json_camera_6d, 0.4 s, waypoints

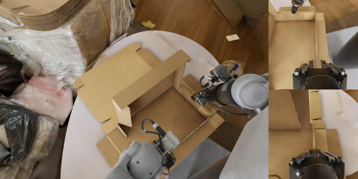R 230 30 886, -30 9 95, 78 -55 30, 7. L 124 217 786, 37 16 91, 62 69 -37, 21. Camera 850, 0 -48 -88
{"right": {"position": [0.230, 0.030, 0.886], "rotation": [-0.556, -0.826, -0.091, 0.777, -0.555, 0.297], "gripper": 0.007}, "left": {"position": [0.124, 0.217, 0.786], "rotation": [0.688, -0.708, -0.159, 0.622, 0.688, -0.373], "gripper": 0.021}}

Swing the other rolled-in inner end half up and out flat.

{"right": {"position": [0.230, 0.030, 0.886], "rotation": [-0.556, -0.826, -0.091, 0.777, -0.555, 0.297], "gripper": 0.000}, "left": {"position": [0.124, 0.222, 0.792], "rotation": [0.693, -0.705, -0.150, 0.622, 0.690, -0.371], "gripper": 0.000}}
